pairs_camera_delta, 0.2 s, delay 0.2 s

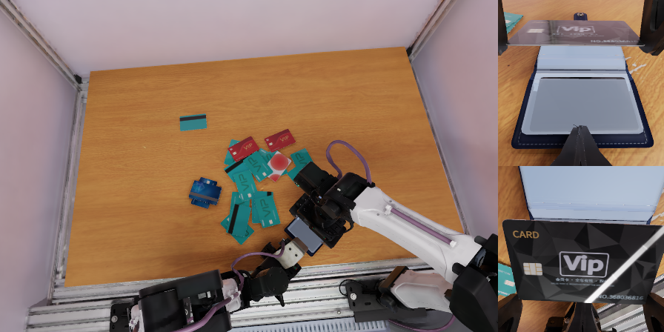R 160 158 786, -14 47 87, 73 64 -23, 84. L 129 210 824, 66 -45 61, 70 66 -27, 0. Camera 864, -2 -34 -94

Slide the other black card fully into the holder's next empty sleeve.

R: position x=+1 y=+8 z=-1 rotation rx=-1.1 ry=-0.5 rz=+1.3 grip=-3 | L: position x=-3 y=+7 z=+10 rotation rx=-0.7 ry=-1.8 rz=+0.8
